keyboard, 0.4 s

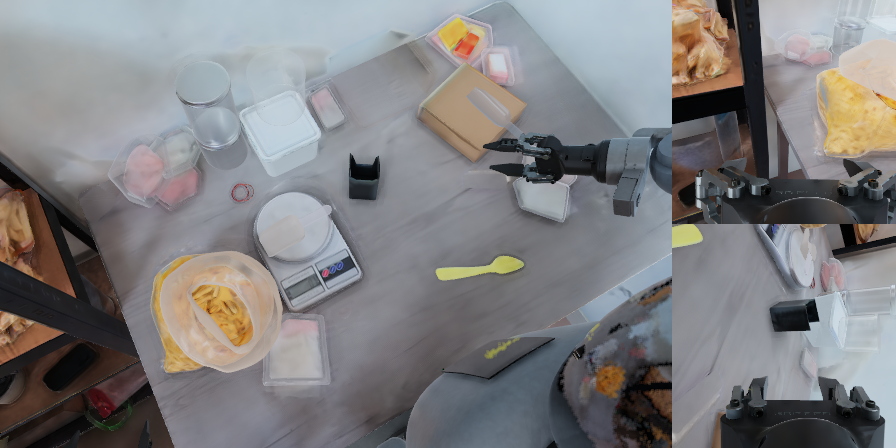R 283 811 453, -81 49 32, -42 -87 26, 55. L -344 847 2, -12 60 79, 99 0 14, 103. Camera 951, 0 93 37, 100 0 0

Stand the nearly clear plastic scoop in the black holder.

R> d39 w15 k22 e20 j9 x4
